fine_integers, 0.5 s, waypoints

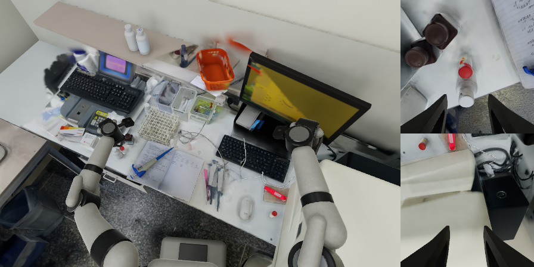R 409 -383 406, -10 -33 -94, 88 -46 6, 36. L 534 391 129, 0 -1 -100, -71 -70 0, 43. Camera 68 -35 1128, 48 3 -88, 8 -100 1
40853,-38290,40596,24730,14807,-3829,3561,53418,39062,12860,28935,-12069,76,4331

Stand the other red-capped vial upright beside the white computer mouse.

40850,-38300,40599,24732,14808,-3830,3645,53475,39227,5539,28976,-12155,112,4386
